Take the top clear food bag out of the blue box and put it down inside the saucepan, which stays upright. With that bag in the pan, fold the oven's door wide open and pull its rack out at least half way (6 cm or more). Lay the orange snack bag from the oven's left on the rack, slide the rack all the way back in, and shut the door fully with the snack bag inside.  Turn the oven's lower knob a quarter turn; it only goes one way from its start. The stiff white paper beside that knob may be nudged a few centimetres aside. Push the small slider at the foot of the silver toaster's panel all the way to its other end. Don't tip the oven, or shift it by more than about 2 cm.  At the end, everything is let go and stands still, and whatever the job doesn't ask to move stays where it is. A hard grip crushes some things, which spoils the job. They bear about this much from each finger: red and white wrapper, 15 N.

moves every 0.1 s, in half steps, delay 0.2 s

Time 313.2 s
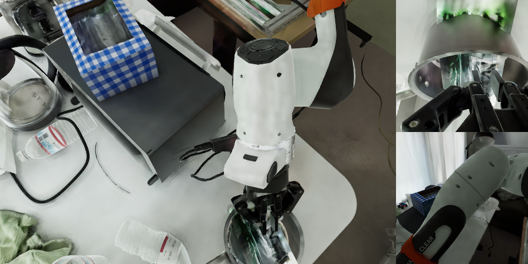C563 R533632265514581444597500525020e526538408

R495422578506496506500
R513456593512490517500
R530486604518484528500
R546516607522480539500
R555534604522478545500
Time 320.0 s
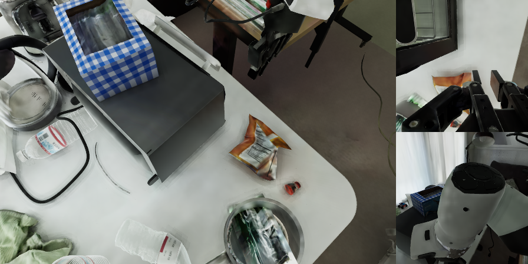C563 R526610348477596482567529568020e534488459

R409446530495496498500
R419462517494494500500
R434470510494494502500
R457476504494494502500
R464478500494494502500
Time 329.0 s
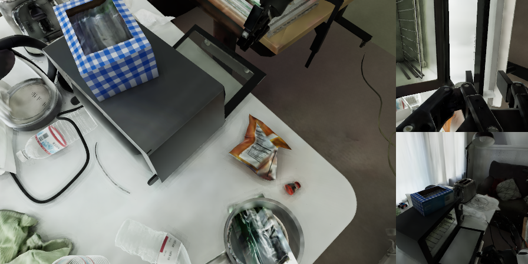C563 R526632384440557443539582542036e539487462

R438450473500496494500
R439480466501496496500
R437498452502494495500
R425508437505494496500
R428512440505496496500
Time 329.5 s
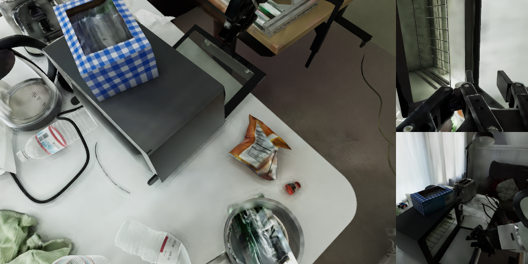C563 R513619378444561444544579543036e529484477

R425524437506498498500
R425532435508496497500
R418538429508496497500
R428534438508496497500
R428538438505498496500
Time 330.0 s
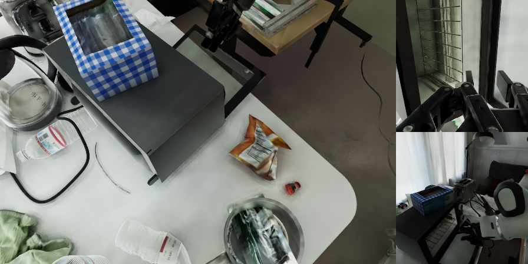C563 R502620369446564445545577545036e528485470

R433540443505496496500
R445536451
R450540458
R458542464
R464542468
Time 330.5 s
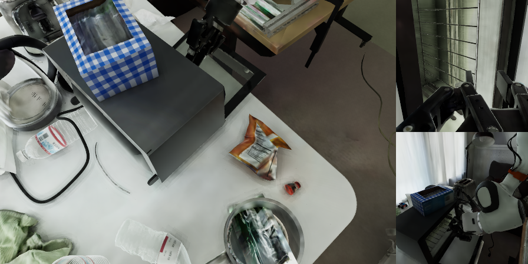C563 R491624359447566447546575548036e527488458

R472536476
R475532477
R476528481
R476526481
R475526483
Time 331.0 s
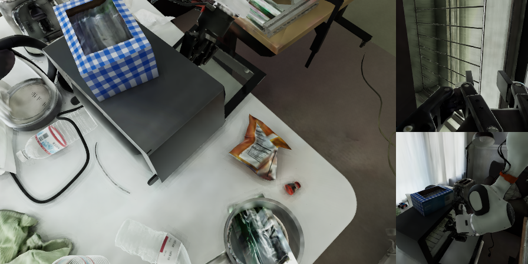C563 R488628356447566447546575548036e527491451

R475528483
R477530483
R480526486
R483524489
R487520492
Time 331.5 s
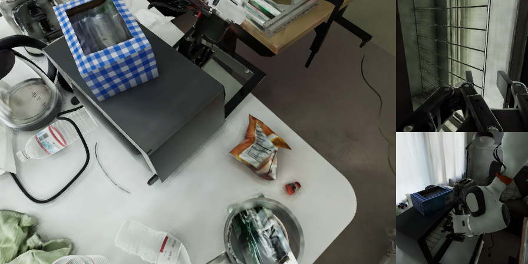C563 R485630354447566447546575548036e526493448

R489516493
R490514495
R490514495
R490512495
R492510496
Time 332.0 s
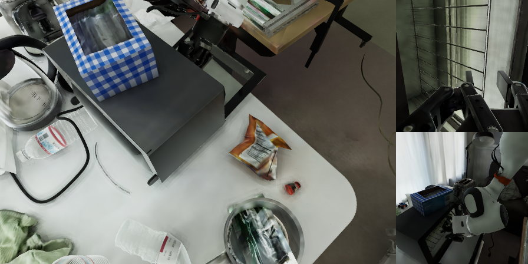C563 R485631353447567447546575548036e526494446

R499506496
R503502497
R504500499
hold
hold
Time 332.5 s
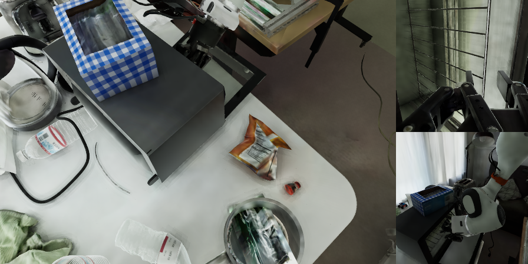C563 R484633352449567447547574548036e525495445

R499496503
R499496503
R499496503
R499496503
R499496503
R499496503
R499496503500502500464
R499496503500502500464
R499496503500502500465
R505508509504500499482
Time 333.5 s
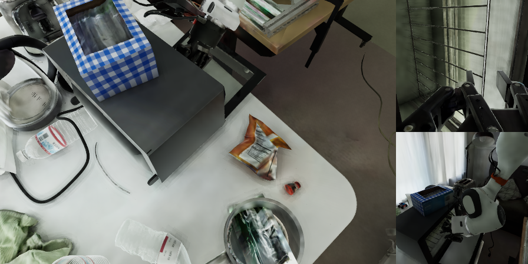C563 R483632352448567446546575548026e525495445

R505510509504500499484
R505510509504500499484
R505510509504500499484
R505510509
R505510509
R505510509
R505510509
R505510509
R505510509
R505510509
R505510509
R521510524
R538510542
R555510559
R565510571
R571510577
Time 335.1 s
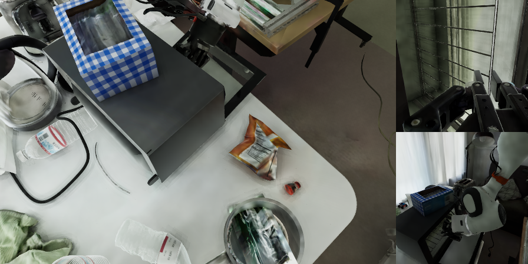C563 R485632354448566446546575548015e526493447

R572510579
R555510561
R551510556
R545510550
R542510549
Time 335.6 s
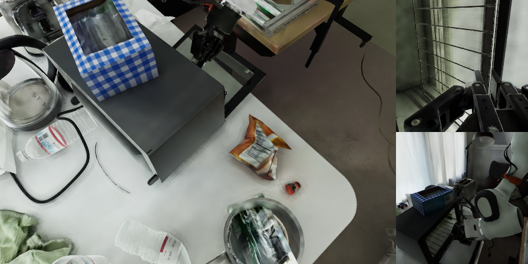C563 R495632364449567446546574548015e528490454

R535510541
R532510538
R529510534
R526510531
R526510531
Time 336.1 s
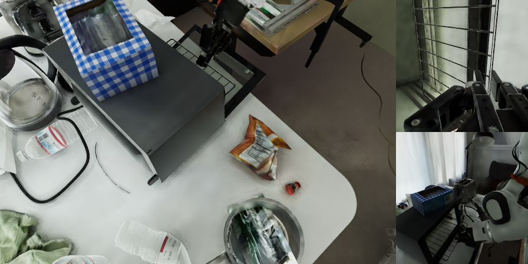C563 R499632368449567446546574548015e528488458

R526510531
R526510531
R525510529
R519510525
R515510520
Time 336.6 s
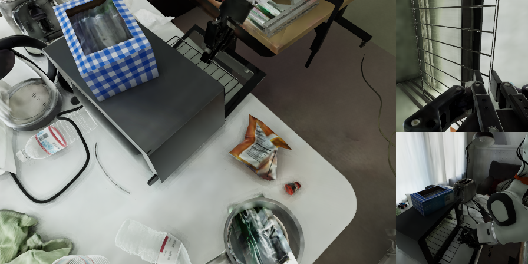C563 R502632371449567446546574548015e529488460

R512510517
R512510515
R512510515
R510510516
R510510516
R510510516
R510510516
R510510516
R510510516
R510510516
R510510516
R505508507502502499514
R500506500502502499511
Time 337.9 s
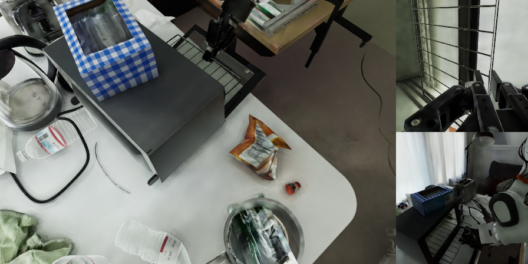C563 R503631372449567446546574548015e529487460

R500504500502502499511
R494498496
R506476506
R522460520
R540450501502502499500
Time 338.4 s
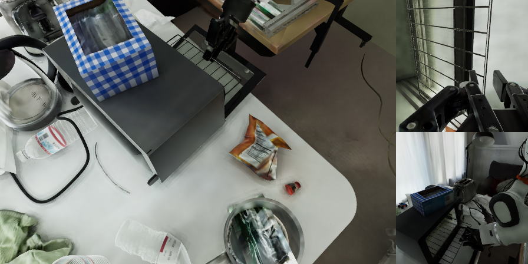C563 R504633373449568447547573549026e529487461

R557440476502498495500
R544440463
R534444433499496496500
R527452412501498496500
R528458393502498495500
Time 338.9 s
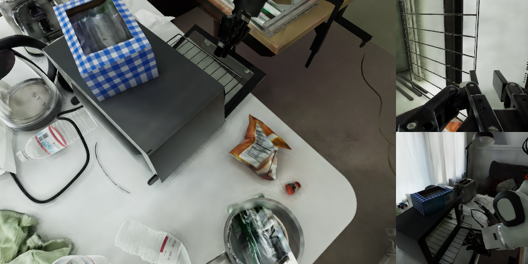C563 R512630374452573451550568553026e530486464

R523466401
R525478396503498497500
R529488395507498495500
R534488384508496493500
R526488398505496496500
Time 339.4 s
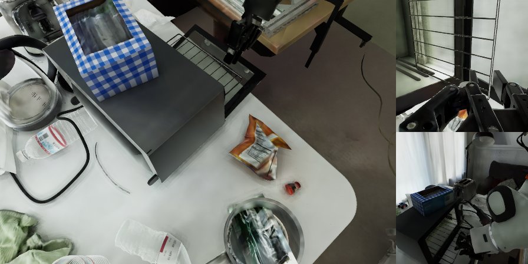C563 R518625362457578454553563557026e531487461

R521496395505496496500
R518504394505498496500
R516506395505498496500
R504524395
R488544398502500499500
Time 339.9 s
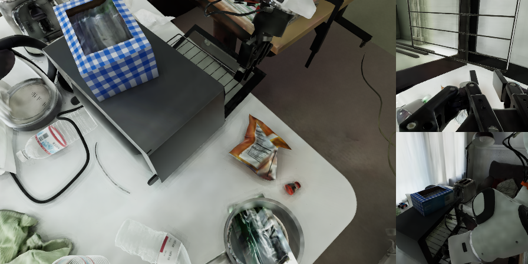C563 R524626348462583458555556562026e532491451

R483538421
R478548429
R474552433
R475556439
R474560443
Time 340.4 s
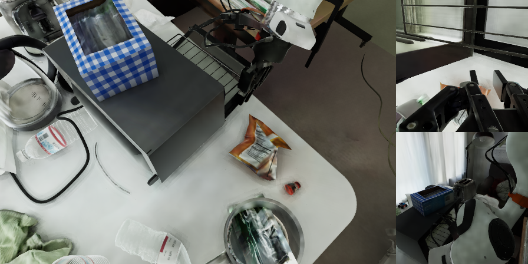C563 R524634339463584460555554563026e533497440

R487548443492500501500
R501534441492500501500
R513514438492500501500
R521498438491500503500
R531488438491502503500
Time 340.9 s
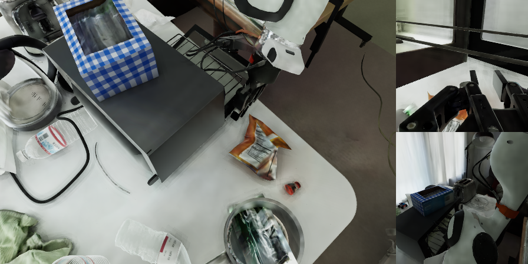C563 R522645335464585462556553564026e533504431

R536486439492502503500
R512474460493504505500
R487464481495506504500
R477448502496506506500
R479428514495506504500
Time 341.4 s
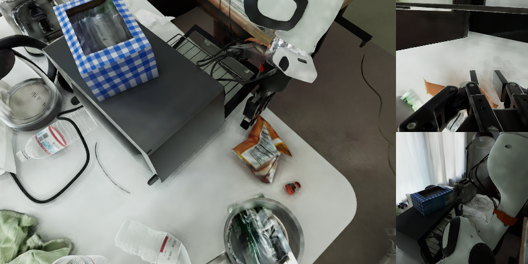C563 R528645329465585459555553564026e534506429

R495410523496506506500
R509398531494506508500
R536412517487510517500
R556430502479514526500
R549452494480514522500
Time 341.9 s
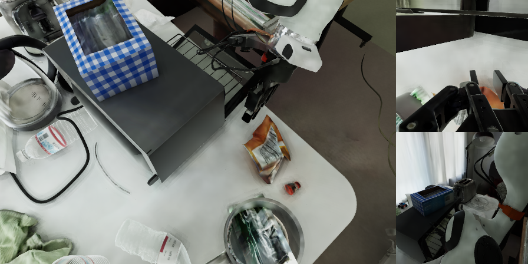C563 R529638331464584458555555563026e535502433

R549470477476512523500
R537476466474512522500
R527482457474512522500
R522484454477510519500
R523486450478508516500
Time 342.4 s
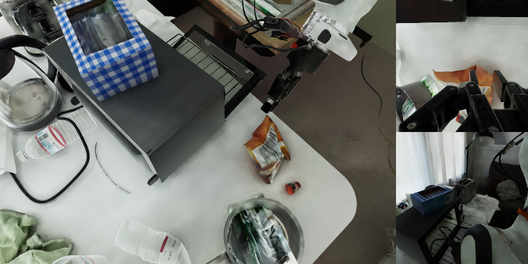C563 R540633333450574454552567553026e542500436

R520484449480508515500
R518484449479506514500
R516482450479506514500
R517482452481506511500
R516480454481504511500
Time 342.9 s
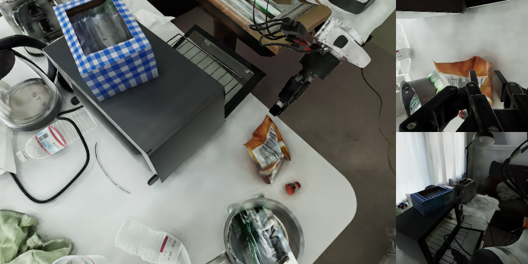C563 R544634331444568453549573548026e547503434

R518480455481504511500
R515478457482504510500
R510478461484504508500
R506478462485502505500
R501478466487502505500
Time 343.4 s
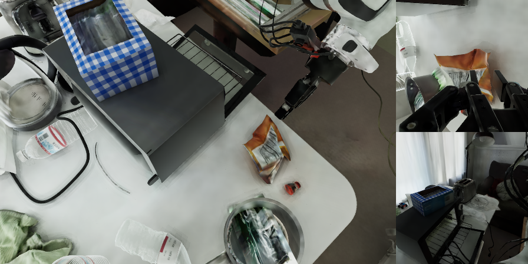C563 R547635329440563451546577543026e550505432

R499476466487502505500
R500476468487502505500
R503480472489500504500
R504490482494500502500
R501498491
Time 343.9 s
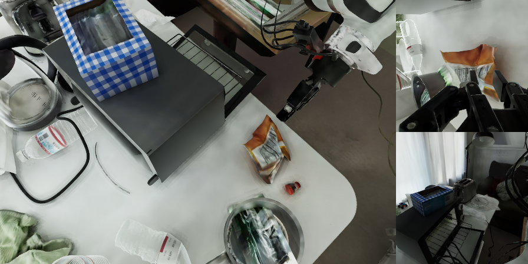C563 R547633326439560449545580540026e550506431

hold
hold
hold
hold
hold
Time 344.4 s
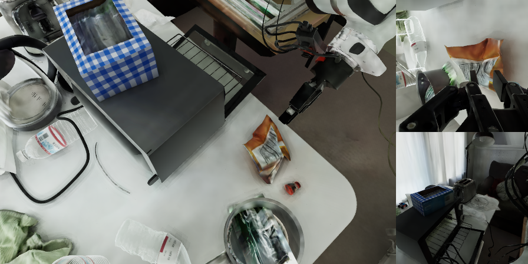C563 R547632324438559448545581538026e550507430

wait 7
R482482485506502492500
R464466468511506483500
R447456451517508477500
R435448442522510473500
R452458453517506477500
R459480455516506478500
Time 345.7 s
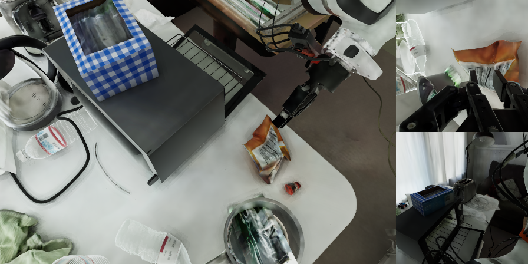C563 R540628319441566454552575541026e546506430

R465504459517506477500
R469526460518506479500
R467538454516504480500
R478548461512504485500
R490552470509502489500
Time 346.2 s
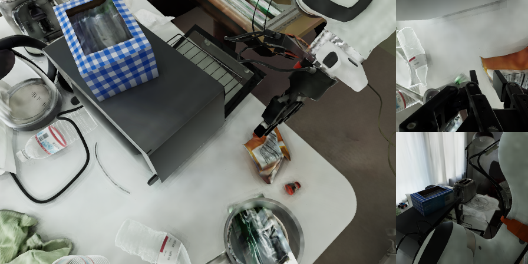C563 R530625312447576462562565545026e539507428

R500550481506500492500
R504546488506500492500
R497538491504500494500
R487530492
R482528489
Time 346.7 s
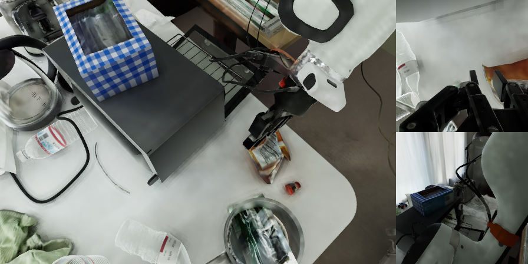C563 R526633309449579465564562546026e536511424

R478528491
R479530488
R479532488
R487526488
R495518485
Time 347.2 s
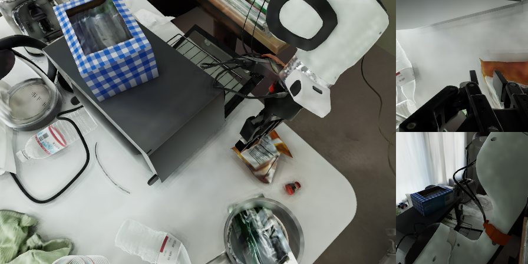C563 R522637310450580466565560546026e535513422

R504486488
R509458490
R527442505495494504500
R546432524494490506500
R565442547491488511500
